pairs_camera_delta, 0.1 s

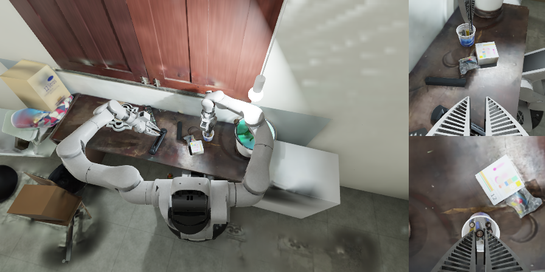R 24 -36 1477, 0 47 88, -94 -30 16, 13. L -297 -22 1380, 56 37 74, 7 87 -48, 23. Camera 1403, 1 -49 -87

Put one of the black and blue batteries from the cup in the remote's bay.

R: position x=-1 y=-10 z=-13 rotation rx=+0.3 ry=-0.2 rz=+0.2 grip=-2 | L: position x=+0 y=+0 z=+0 grip=+1
